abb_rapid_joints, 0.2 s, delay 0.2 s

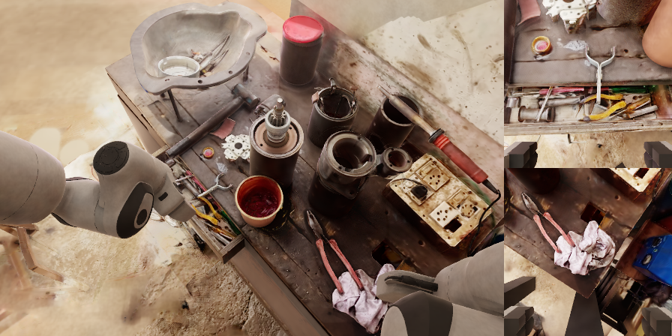R joints 0 -39 1 -160 -1 121 44, 324 -304 301, -1 -2 -100, 4 -100 2, 78. L joints 25 14 -29 -153 -5 180 81, 462 256 101, 24 -13 -96, -55 -83 -2, 78. Camera 177 -44 912, 44 14 -88, 30 -95 0
T_ROB_R: MoveAbsJ [-0.2,-38.7,0.8,-159.9,-0.7,120.6,44.0], vmax, fine, tool0;
T_ROB_R: g_MoveTo 78.0;
T_ROB_L: MoveAbsJ [24.6,14.4,-29.0,-152.6,-5.0,179.9,81.2], vmax, fine, tool0;
T_ROB_L: g_MoveTo 78.0;

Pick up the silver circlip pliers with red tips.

T_ROB_L: MoveAbsJ [31.3,31.4,-34.9,-148.6,-1.6,195.9,87.3], vmax, fine, tool0;
